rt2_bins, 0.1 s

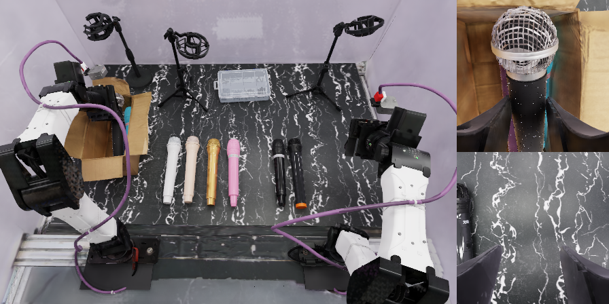R 262 -368 176, 73 -6 -68, -8 -100 -1, 61. L 399 372 132, 57 -11 -81, 4 -99 17, 36. Camera -131 -17 834, 49 2 -87, 1 -100 -2

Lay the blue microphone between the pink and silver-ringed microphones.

0 128 128 128 128 128 128 73 128 134 128 142 129 134 255
